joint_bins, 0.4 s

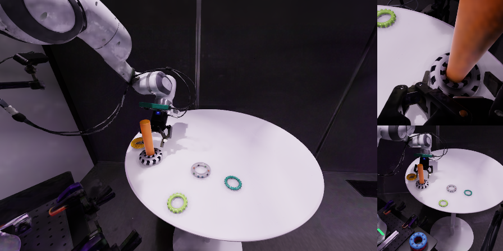R joints 13 47 2 -86 -12 89 -9, 499 78 60, -61 -36 -71, -49 87 -1, 83. Camera 254 -418 454, 60 63 -48, 72 -69 -1

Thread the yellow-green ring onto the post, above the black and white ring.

122 144 127 164 123 110 118 255
